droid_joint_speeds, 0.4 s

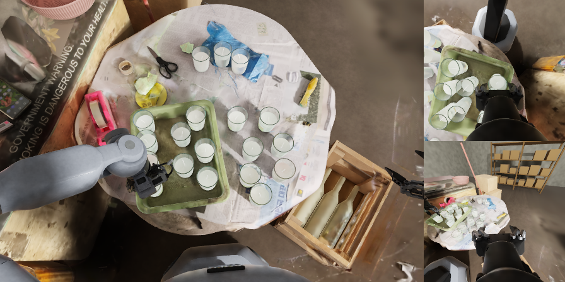R joints -130 49 110 122 50 -36 -54, 306 -459 321, 77 28 -58, 37 -93 4, 90. L joints 140 40 -83 -114 9 -4 59, 363 191 83, 0 0 -100, -38 93 0, 77. Camera 130 19 1038, 35 -3 -94, -10 -100 0

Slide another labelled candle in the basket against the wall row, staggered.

[0.00, 0.00, 0.00, 0.00, 0.00, 0.00, 0.00, 0.00, -0.13, -0.05, -0.04, -0.07, -0.11, -0.03, 0.12, 0.15]
